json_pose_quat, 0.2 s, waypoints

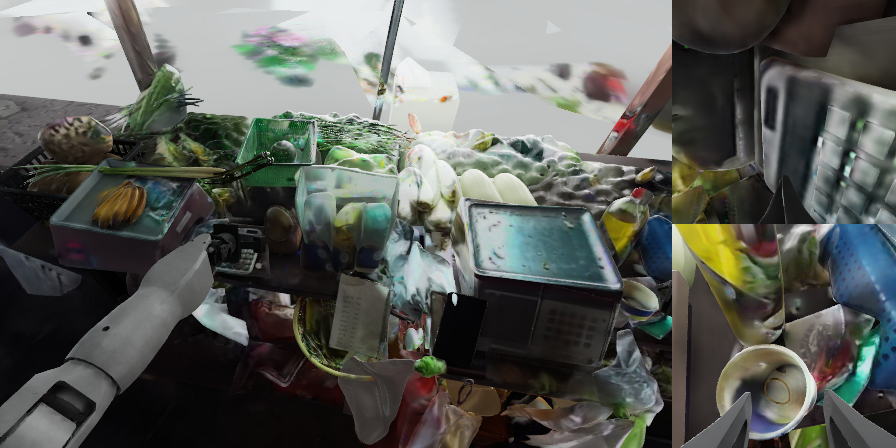R 623 -546 102, 77 -13 -62, -17 -98 0, 44. L 724 462 -48, 77 10 -64, -63 -9 -77, 0. Base. Head 10 47. Camera 145 70 685, 68 11 -73, 17 -98 1
{"right": {"position": [0.623, -0.546, 0.102], "rotation": [0.037, 0.896, -0.080, 0.434], "gripper": 0.044}, "left": {"position": [0.724, 0.462, -0.048], "rotation": [0.321, -0.682, 0.593, -0.282], "gripper": 0.000}, "base": [0.000, 0.000, 0.000], "head": [0.174, 0.817]}

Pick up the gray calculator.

{"right": {"rotation": [0.033, 0.898, -0.079, 0.431]}, "left": {"position": [0.722, 0.468, -0.059], "rotation": [0.319, -0.685, 0.594, -0.275]}, "base": [0.000, 0.000, 0.001]}
